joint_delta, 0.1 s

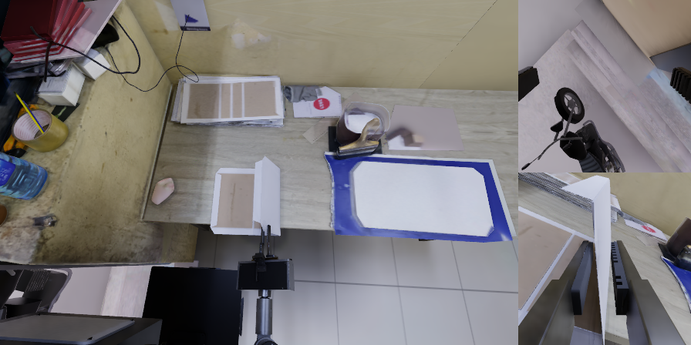R joints 54 -57 -102 -130 -59 28 56, 312 -366 118, 99 1 -17, 8 -91 41, 13. L joints -155 -48 102 -130 -90 143 -24, 339 477 339, 31 0 -95, -63 -74 -21, 92. Camera 216 -367 886, 35 4 -94, 4 -100 -2

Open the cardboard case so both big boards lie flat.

R464530576501531460691499
